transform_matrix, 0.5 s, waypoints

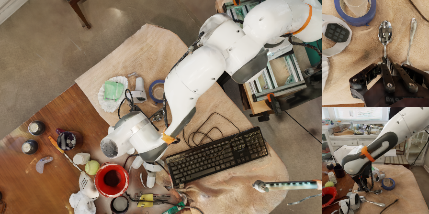R 608 238 28, -33 -15 -93, -43 90 0, 10. Camera 555 292 1152, -3 -11 -99, -97 26 0
matrix: -0.841 -0.428 -0.332 0.608 -0.399 0.904 -0.155 0.238 0.366 0.002 -0.931 0.028; gripper: 0.010

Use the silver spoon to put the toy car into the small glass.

matrix: -0.733 -0.680 -0.039 0.583 -0.681 0.732 0.020 0.247 0.016 0.041 -0.999 0.136; gripper: 0.000
